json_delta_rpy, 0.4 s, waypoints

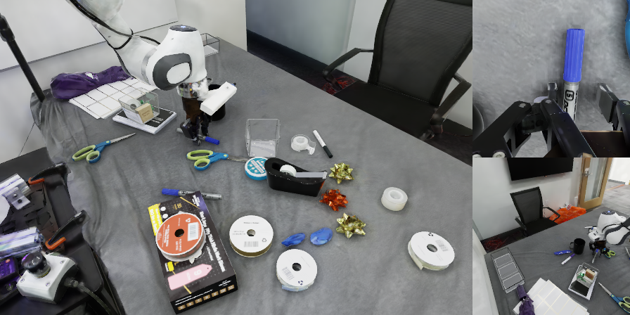R 593 7 11, -1 -1 -100, -91 -41 2, 46. Camera 264 -724 629, 40 63 -67, 82 -57 -6

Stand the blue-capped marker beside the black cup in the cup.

{"arm": {"position": {"x": 1.2, "y": 0.8, "z": 1.6}, "rotation": {"roll": 0.6, "pitch": -0.5, "yaw": -0.5}, "grip": 0.00}}
